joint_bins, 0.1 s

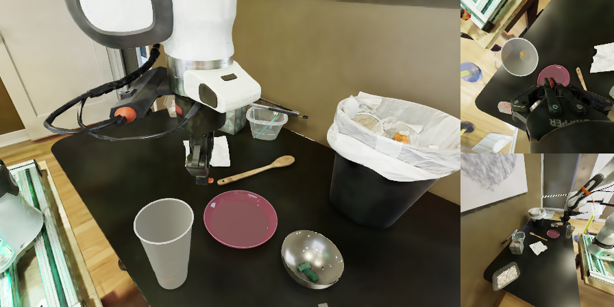R joints -33 -13 0 -160 6 147 5, 322 -199 214, 4 5 -100, 70 72 6, 10. Camera 127 -486 497, 56 62 -56, 76 -65 5

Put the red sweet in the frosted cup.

126 126 127 126 127 128 126 0
